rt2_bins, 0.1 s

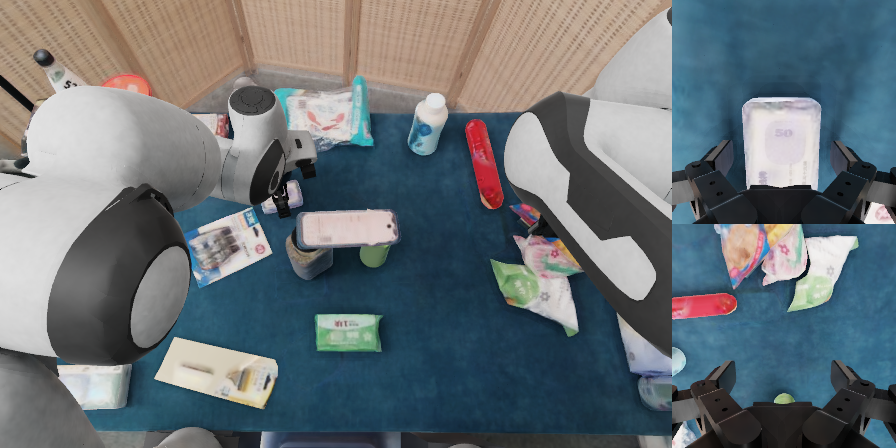R 431 -291 272, 0 0 -100, -100 -4 0, 85. L 545 140 15, 0 0 -100, -95 -32 0, 85. Camera 146 -6 839, 38 2 -92, 5 -100 0

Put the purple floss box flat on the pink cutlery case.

0 128 128 128 128 128 128 0 128 128 128 128 128 128 0
